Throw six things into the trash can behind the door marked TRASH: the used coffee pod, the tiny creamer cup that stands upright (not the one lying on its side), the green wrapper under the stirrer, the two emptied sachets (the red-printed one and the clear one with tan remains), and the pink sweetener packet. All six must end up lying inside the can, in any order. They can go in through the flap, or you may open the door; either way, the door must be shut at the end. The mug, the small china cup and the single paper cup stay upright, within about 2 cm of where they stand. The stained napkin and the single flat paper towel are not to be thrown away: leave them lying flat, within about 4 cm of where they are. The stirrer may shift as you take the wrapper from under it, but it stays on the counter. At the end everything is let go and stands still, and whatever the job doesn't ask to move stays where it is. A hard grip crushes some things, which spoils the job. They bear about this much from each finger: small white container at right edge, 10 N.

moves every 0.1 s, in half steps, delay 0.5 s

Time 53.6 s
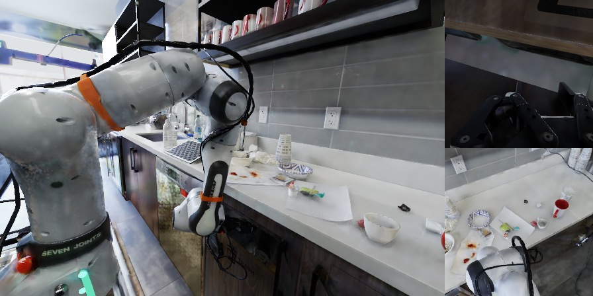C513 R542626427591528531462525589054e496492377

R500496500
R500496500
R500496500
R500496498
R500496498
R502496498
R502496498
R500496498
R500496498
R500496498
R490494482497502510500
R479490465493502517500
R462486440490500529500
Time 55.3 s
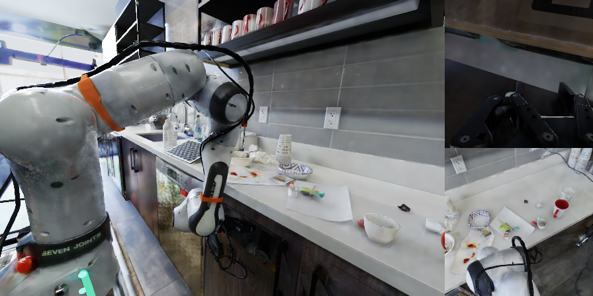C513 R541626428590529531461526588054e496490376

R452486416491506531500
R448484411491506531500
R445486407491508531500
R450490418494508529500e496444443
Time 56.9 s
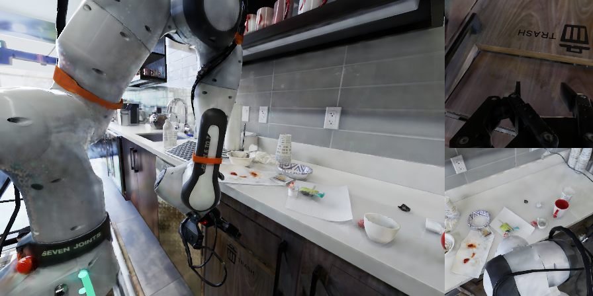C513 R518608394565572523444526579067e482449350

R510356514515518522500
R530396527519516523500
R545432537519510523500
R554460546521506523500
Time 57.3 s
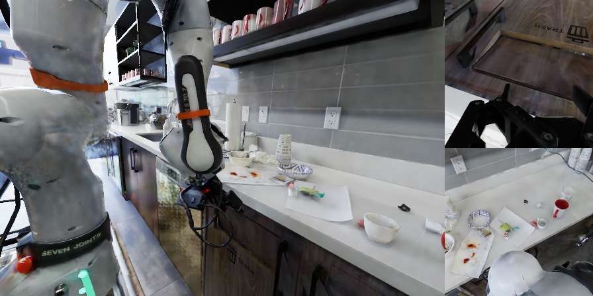C513 R518583392559579515438532572084e456433343

R542486543519506523500
R549500550519504523500
R556508559519502523500
R569510567521500523500
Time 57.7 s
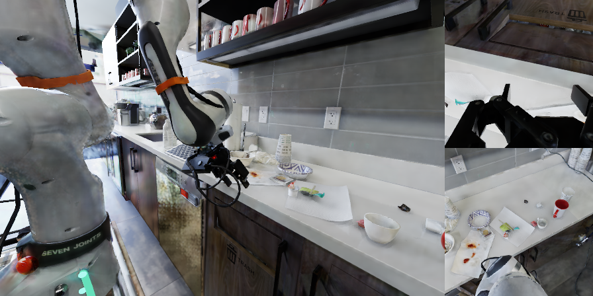C513 R523563395556581515439528574084e439428339

R560514557521502521500
R566518558521502521500
R570520561521500521500
R579518568521498521500
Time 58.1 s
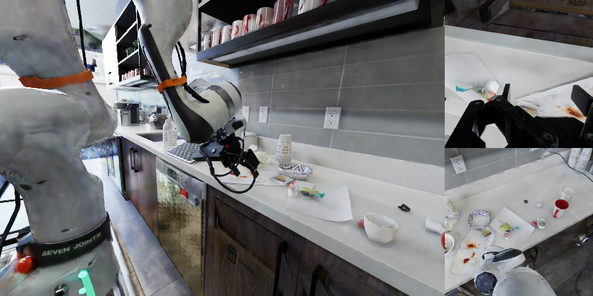C513 R530558400552583518437524574084e441428338

R566518558520500517500
R570520561520500517500
R576522562520500517500
R583520565520500517500
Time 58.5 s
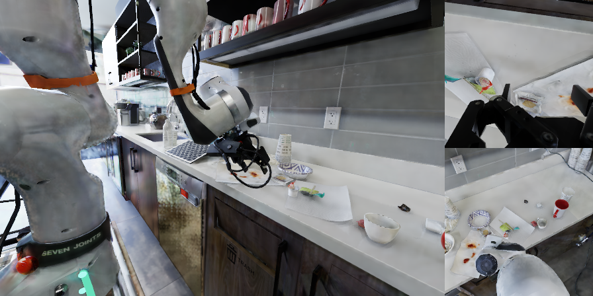C513 R539557407548585523433518572084e449430338

R574522558518502517500
R569524553518504517500
R562524548516506516500e589546485
R556524543516506516500e581544488
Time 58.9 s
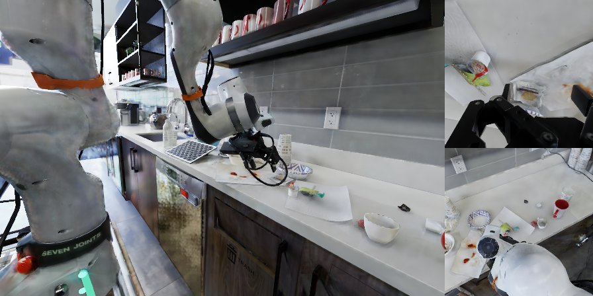C513 R548557414543586528428514568084e459432338

R549522538514506514500
R541522534512508514500
R534522529512508514500
R530522527512510514500
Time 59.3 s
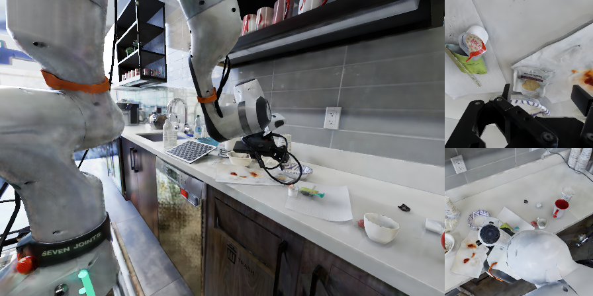C513 R557557420539586532425510565084e469436336

R527522524510510514500
R527522522510510514500
R527522520510510514500
R524520518510510514500
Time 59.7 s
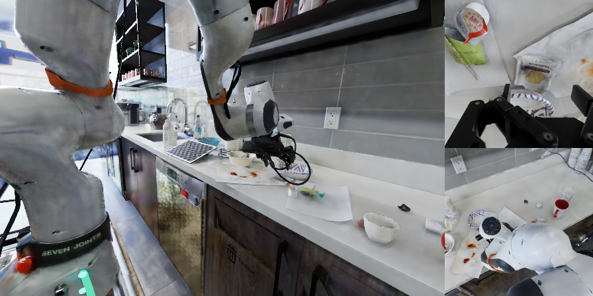C513 R562557423537586534423508563084e475439335

R518520513510512514500
R515520510510512512500
R511520506510512512500
R509520505510512512500
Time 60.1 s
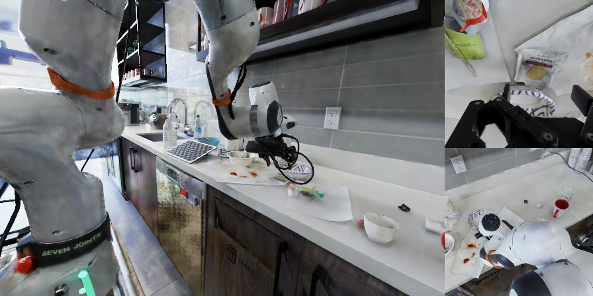C513 R565558426536586535422507562084e478441334

R509520505510514512500
R509518505509512509500
R507512505507508507500
R506506503505506505500
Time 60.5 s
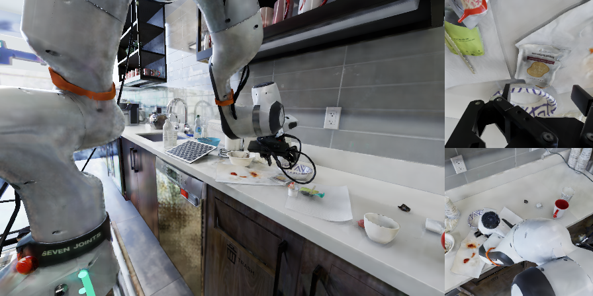C513 R566558427535587536421507561084e480442334

hold
hold
R498494502
R496494501
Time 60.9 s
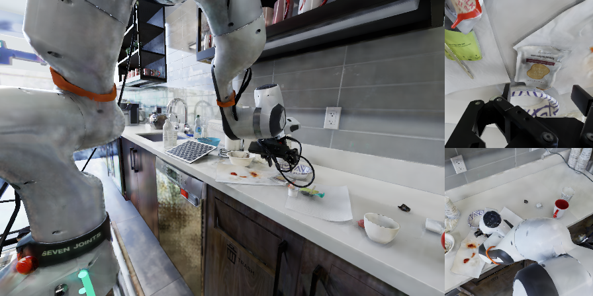C513 R567560427533587537424501565084e482444334

R496496499
R496496497
R497496495
R497496495
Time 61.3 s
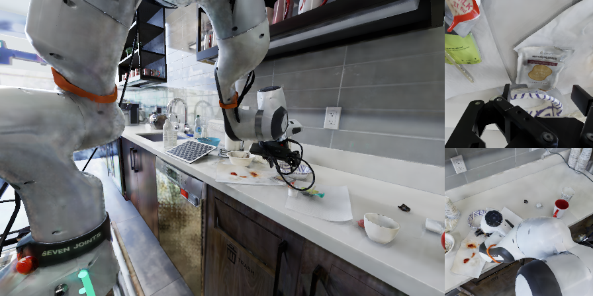C513 R567561427532587538425499566084e483445333

R497498495
R497498495
R497498495
R500520502
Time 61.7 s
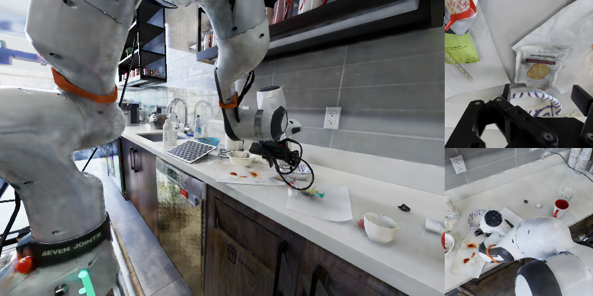C513 R567560428533587538425499566084e483445334

R503542507
R506558511
R508568517
R509560520
R515550522
R517534519
R518524517
R516518515
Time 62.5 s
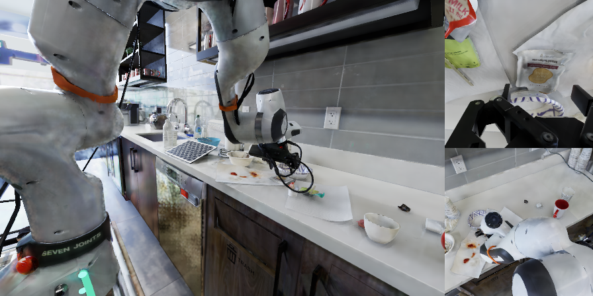C513 R567565427533587537426499567084e484446335

R514516514
R512516514498496498460
R512518514498496498460
R510516512500498498460
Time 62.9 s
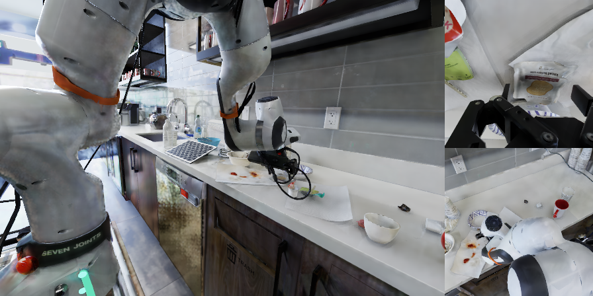C513 R567569428532587538426499567084e486448338

R507514509500498500460
R505508505500500500460
R502506498498500500460
R497508493498500502460
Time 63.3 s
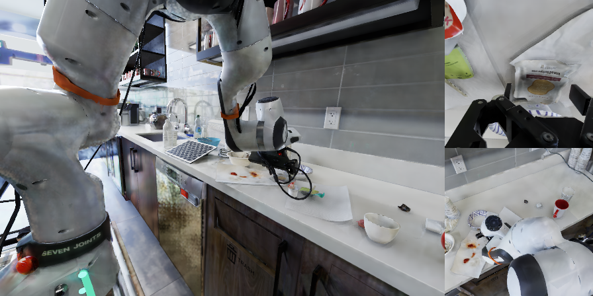C513 R568569429533587537425500566069e487449338

R495510491498500502470
R496510489498500502480
R496512489497500504486
R494510489497500504488
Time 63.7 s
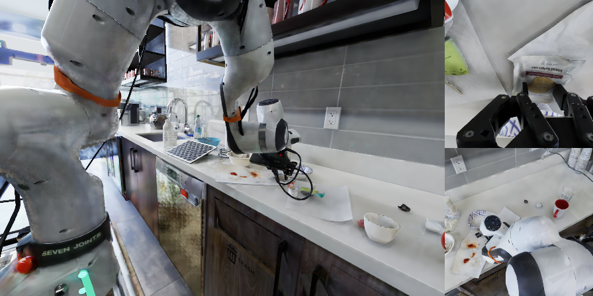C513 R569570431534586539425500566030e488450339

R494510489498500502489
R494510489498500502489
R494510489
R494510489
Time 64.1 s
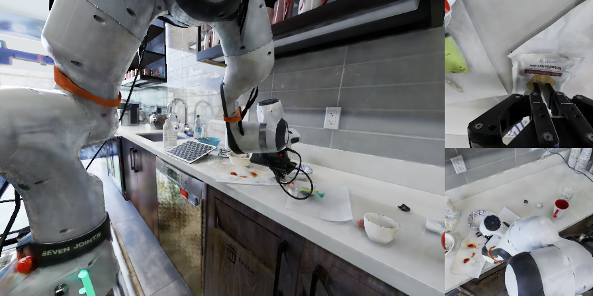C513 R569570431534586539425500566011e488450340

R494510489
R493510491
R494506489
R492500487
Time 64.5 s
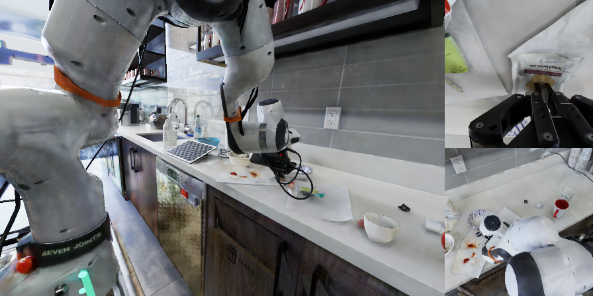C513 R569570431534586539425500566009e488450339

R485492480
R478484472
R466474458
R455464447
R446446439
R442428439
R447408446
R451400450494498497491
R460422460492498497491
R469452467490498497491
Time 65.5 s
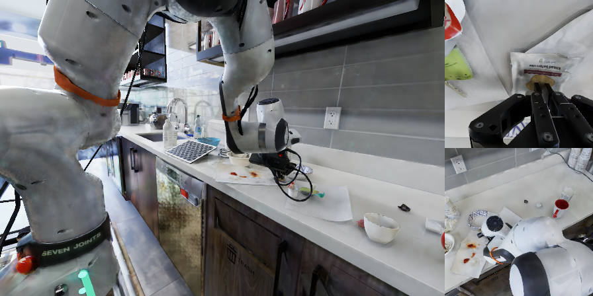C513 R567569427532586539425498567009e486448335

R475478476490498497491
R478490485492498497491
R483490489494498497491
R487486490494498497491
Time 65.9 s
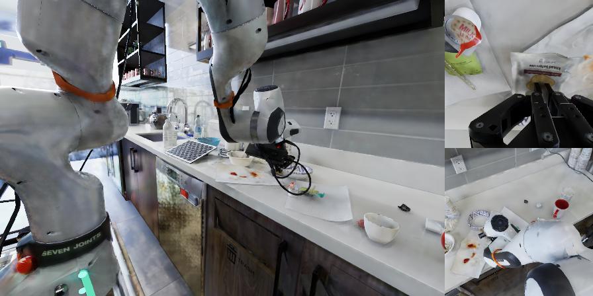C513 R562557422532586541426496567009e480442328

R491484491494498497491
R495488491
R497492493
R499498496
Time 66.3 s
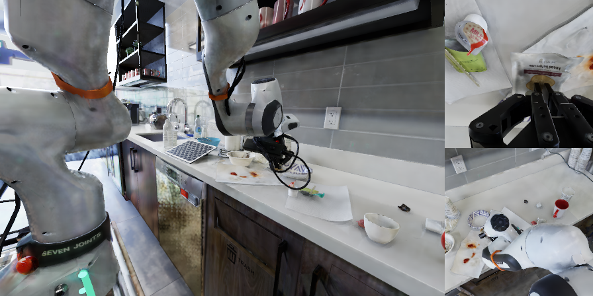C513 R560556420532586539425497566009e475439327

hold
hold
R503502505
R503502505
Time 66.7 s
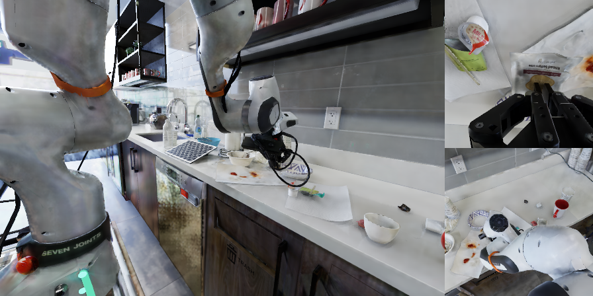C513 R559554419533587537425500566009e473438328

R503502507
R503502507
R503502507
R503502507
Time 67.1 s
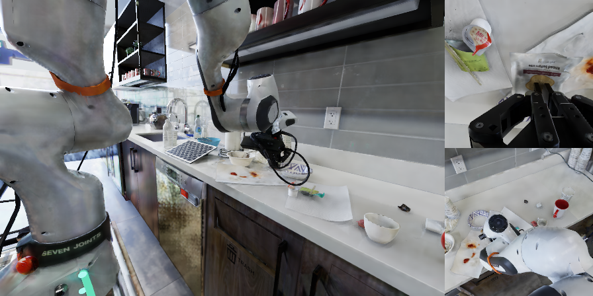C513 R559554418533587536425501566009e472437328

R503500507
R503500505
R503498505
R503498505
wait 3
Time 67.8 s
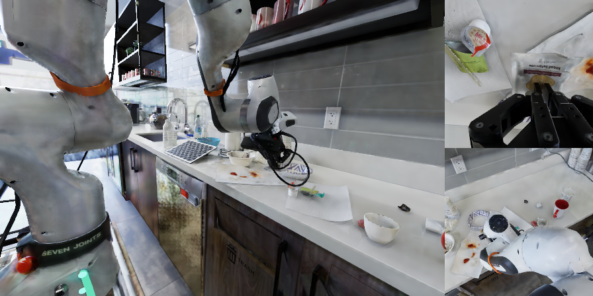C513 R559554419533587537425500566009e472437328

hold
hold
R478502485495506493491
R460506470488510488491
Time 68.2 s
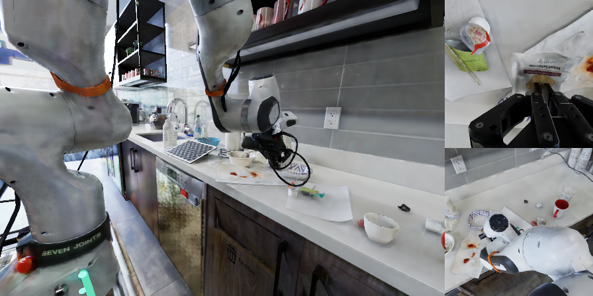C513 R559554419533587538425500566009e473438328

R437508450480516483491
R421502436477522476491
R417490431478524474491
R416482427480526473491
R414482423482526471491
R413488418482528473491
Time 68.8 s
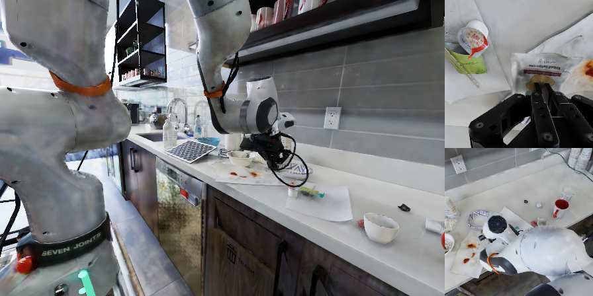C513 R556557418534588534425503566009e469436331

R411496418482526473491
R411502418481526475491
R409506420480524473491
R431502437487518480491
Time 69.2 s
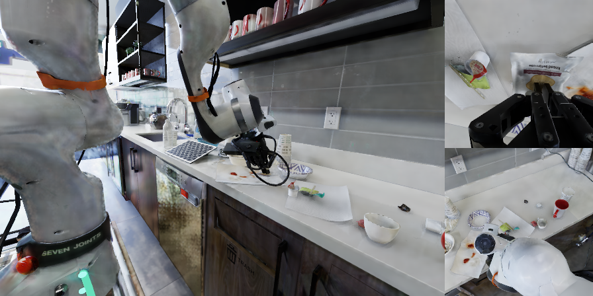C513 R545559411546587520432520570009e457432338

R431506437487516478491
R431512433487516478491
R422524428487516476491
R436518442491512480491
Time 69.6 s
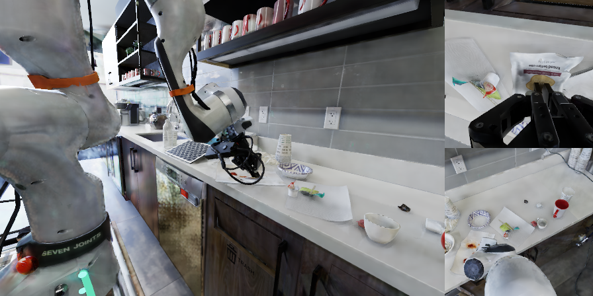C513 R534560402556583506442534574009e444429341

R443532447496508483491
R451548452500504484491e502500502
R451566452504502484491e536500503
R455588463510498489491
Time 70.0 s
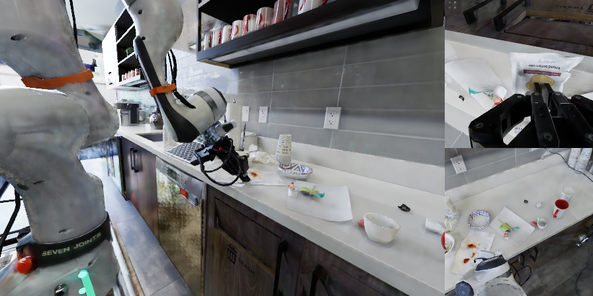C513 R525563396563577496451544575009e434429343

R461604476515496496491
R468614487520494501491
R473594494518498505491
R476600498519500507491
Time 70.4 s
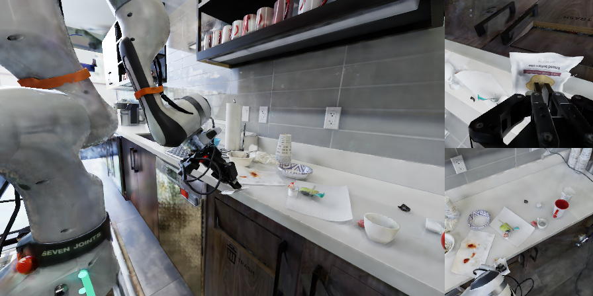C513 R518567390570571493457551574009e433429344

R482604499521500507491
R488612502525498506491
R486596498521500509491
R488602502521502509490
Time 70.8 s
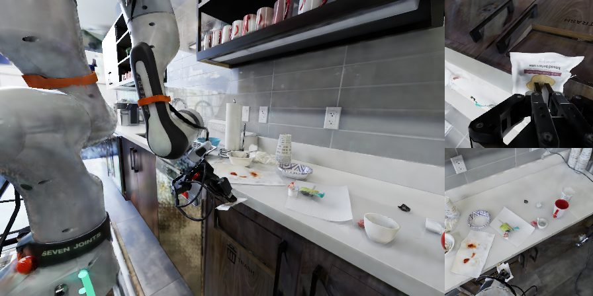C513 R516578387575566500456549575009e446430344

R491606509523502507490
R496612512527500506490
R489596506521502507490
R495596518519502505490e598592523
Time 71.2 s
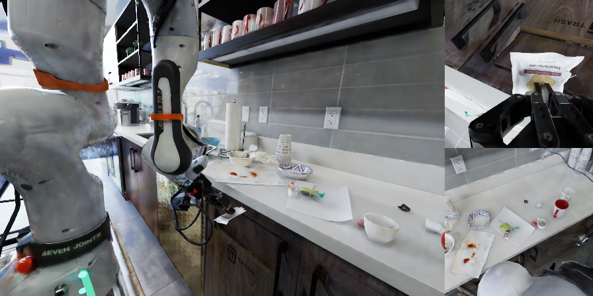C513 R515589388576564508455544578009e465436345

R503590535520500501490e584596535
R511588548523498497490
R519578561521498495490
R526568567517500492490
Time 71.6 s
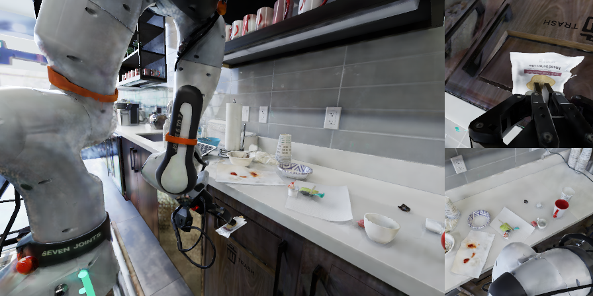C513 R517601389577563514455537581009e482447346

R523556560513500494490
R529550563511500492490e520566556
R534544570510498489490e511564562
R529532561509498491491
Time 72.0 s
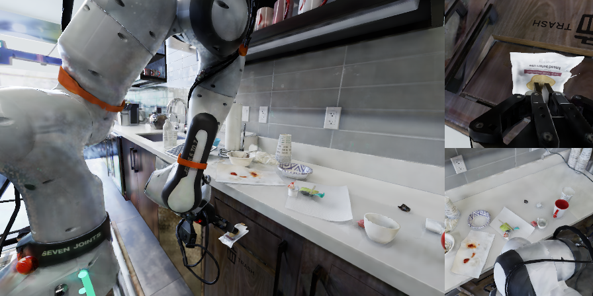C513 R521610395579558520456532584009e494459349

R534532568510498487491
R544532573512500486491
R539526562512500488491e496548554
R543530567512500486491e491552559
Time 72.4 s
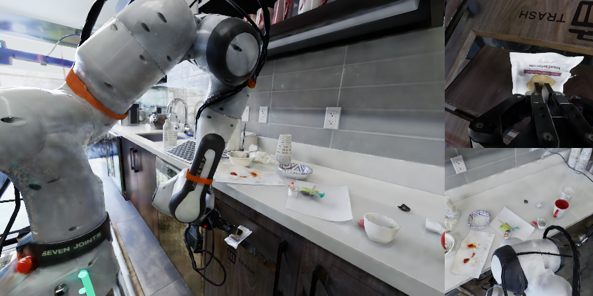C513 R526617403582552521458531585009e499470355

R543526567512498486491
R542520569511498483491
R534512556510498487491
R531512549510500489491
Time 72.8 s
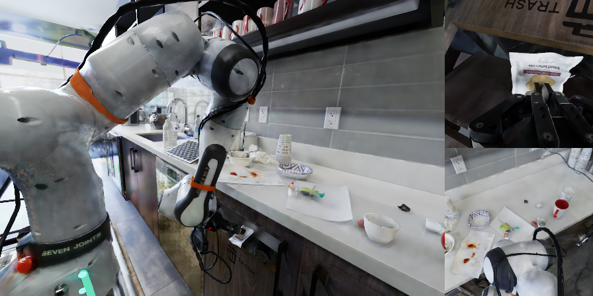C513 R530621411585547523460533585009e500478362

R530510543509500491491e482524540
R528506541507498491491e480518541
R527502538507498491491
R523498538507498493491
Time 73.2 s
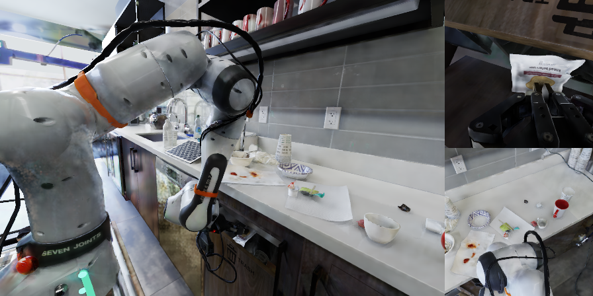C513 R535626418588540524461533586009e500485368

R521496535507500493491
R522496532507500493491
R520496529507500493491e481508530
R519496525507500495490e479504529
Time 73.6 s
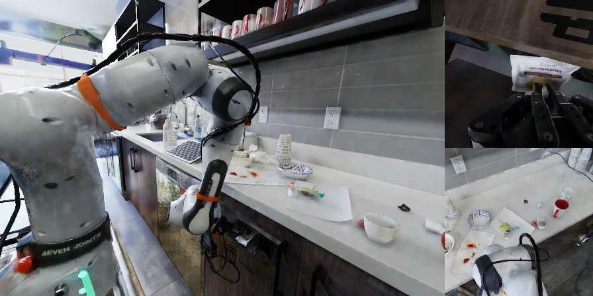C513 R537629421590537525462533586009e499490372

R515492522505500495540
R511490520505500497540
R510488516505500497540
R509488507504500499533
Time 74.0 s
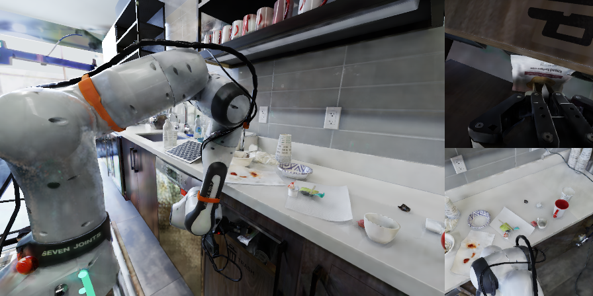C513 R539630424590535525463533587009e498492375

R512488504504502499524
R514486500504502499515
R512486502504502499505
R508488501
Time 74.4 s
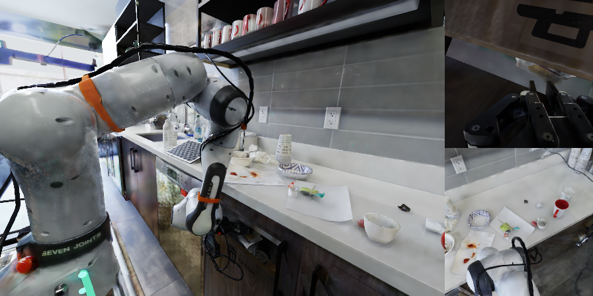C513 R539631427591533526463534587030e496494377

R506488501
R504490501
R502492500
R500494500
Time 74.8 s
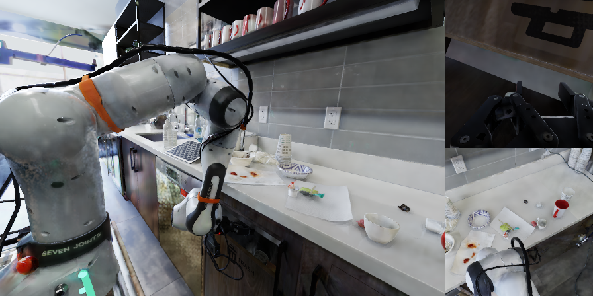C513 R540630427591532526464533587054e496494378

R496496499
R496498499
R496498499
R496498499
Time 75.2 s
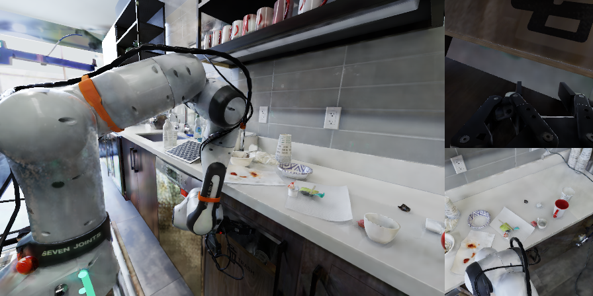C513 R541629427591531525465532588054e495494378

R496498499
R496498499
hold
hold
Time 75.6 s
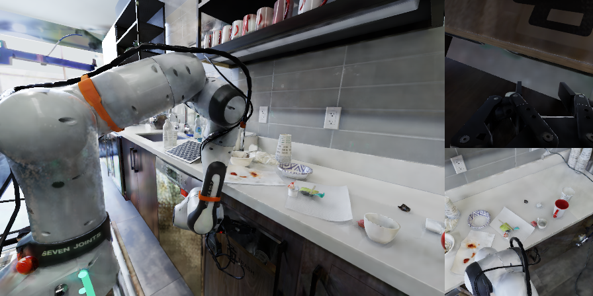C513 R542629427591532525465532588054e495493378

hold
hold
hold
R490494488499498504500
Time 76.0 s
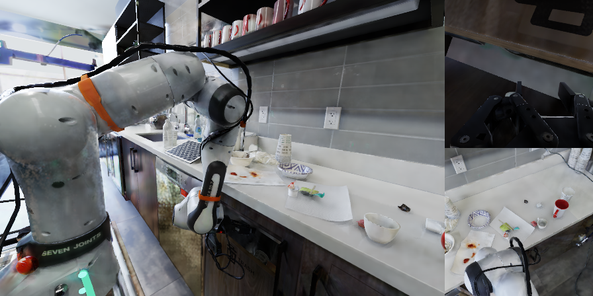C513 R541629427591532526464532588054e495493378

R478490472497498510500
R463482450496498516500
R454474430495500521500
R465476438497502518500
R464472432497502520500
R456474427499504522500
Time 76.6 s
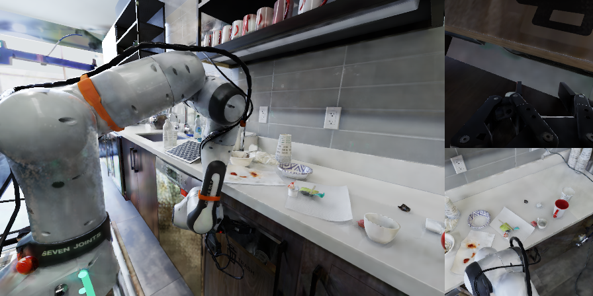C513 R540629426591533526463532587054e495491378

R461482438499504520500
R455482433499504522500
R450482430499504522500
R458488443501504520500
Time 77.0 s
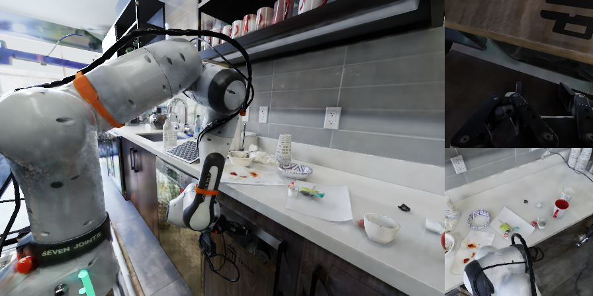C513 R535626419588540526460533585054e494483375

R451490436501504522500
R444494431498504524500
R445500437499504522500e514470444
R436480428492504527500e496438429
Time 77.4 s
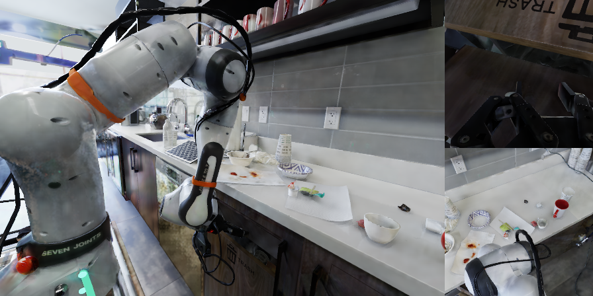C513 R529622409584548525457532585054e493474371

R431458419485504532500
R439422424472504536494
R453384432462504535494
R471354451461504531500
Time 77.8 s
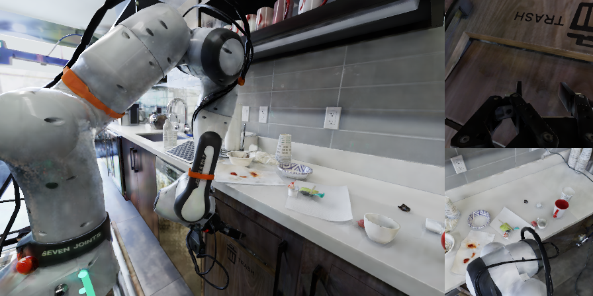C513 R525618401582553522456531585054e491466365

R481338467462502527500
R492336471468502524500
R500340470474504524500
R511348465486506524500
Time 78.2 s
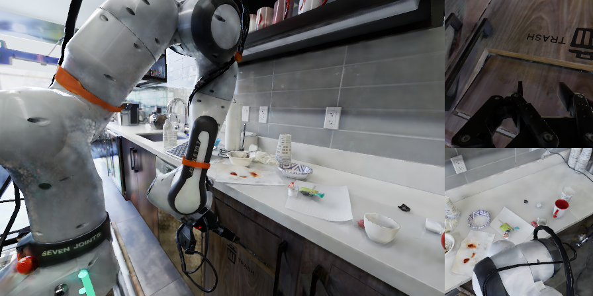C513 R518612390573567513455533583047e483453357

R522356461494506525500
R539364457506508525500
R551370457514508526500
R563400469516504527500
